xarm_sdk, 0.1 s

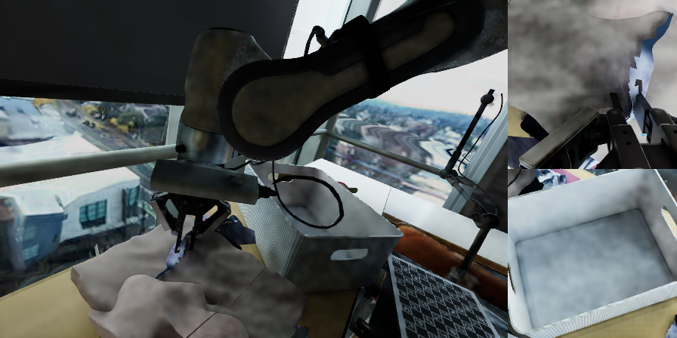R 649 310 104, 0 1 -100, 64 77 1, 19. Camera 376 561 408, 53 -77 -35, -74 -62 25
arm.set_servo_cartesian([648.9, 310.4, 103.9, 179.3, -0.4, 140.1])
arm.set_gripper_position(182)

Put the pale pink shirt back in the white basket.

arm.set_servo_cartesian([648.5, 308.4, 91.9, 179.8, 0.1, 140.1])
arm.set_gripper_position(0)
